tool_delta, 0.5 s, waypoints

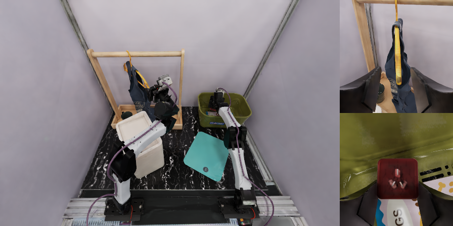R 375 775 814, 25 53 81, 95 1 -30, 57. L -99 401 561, -56 -30 77, 81 -1 59, 49. Camera 869, -1 73 69, 100 1 0

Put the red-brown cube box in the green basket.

R491505509500500502477 L499500500500500500501
